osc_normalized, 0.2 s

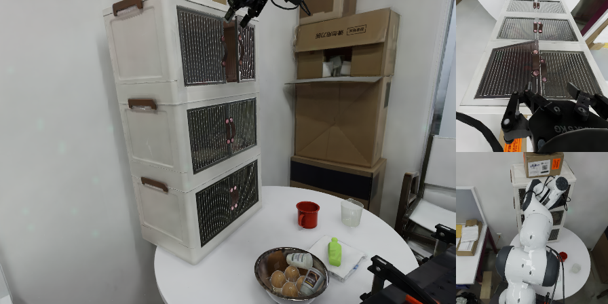R 721 80 751, 63 34 -70, -47 88 1, 87. Camera -7 484 591, 86 -42 -28, -46 -89 -6

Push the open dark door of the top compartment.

[0.112, 0.080, -0.001, 0.000, 0.001, 0.056, -0.99]
